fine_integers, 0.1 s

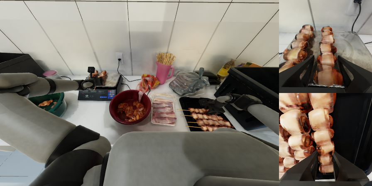R 378 -452 20, 0 11 -99, 99 -13 -1, 34. L 627 416 127, 87 2 -49, 2 -100 -1, 67. Base. Camera 64 62 539, 70 -1 -71, 0 -100 1
37824,-45179,2009,-23065,-20137,-1128,3414,62734,41636,12720,-26968,-157,-15858,6731,0,0,0

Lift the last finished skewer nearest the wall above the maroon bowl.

37976,-45138,2386,-23107,-20168,-1245,2622,62716,41666,12905,-26973,-153,-15847,6854,0,0,5
